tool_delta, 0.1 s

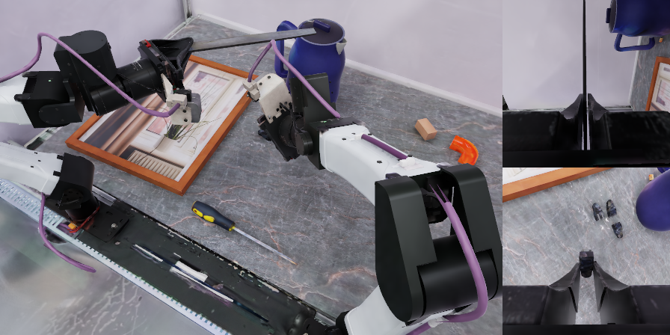R 62 591 536, -34 64 69, 76 -26 60, 18. L -110 401 591, 81 1 58, -1 100 0, 5. Camera 716, 0 78 62, 100 0 0

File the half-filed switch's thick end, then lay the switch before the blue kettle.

R530525482485520506482 L526493501501497499495
